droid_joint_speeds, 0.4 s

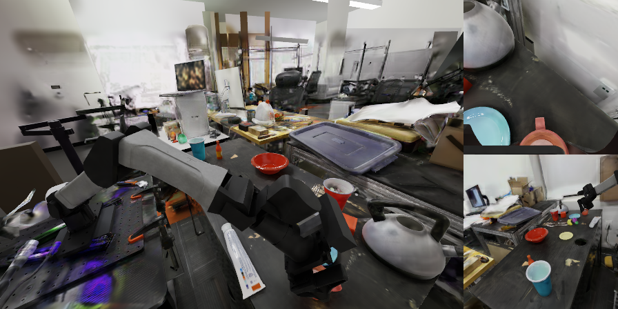R joints -43 152 125 -12 0 0, 482 -447 34, 56 -53 -64, -68 -73 0, 57. Camera 267 -546 419, 39 82 -42, 88 -47 -9

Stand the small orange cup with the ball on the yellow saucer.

[0.23, -0.47, -0.36, 0.01, 0.00, 0.00, 0.30]
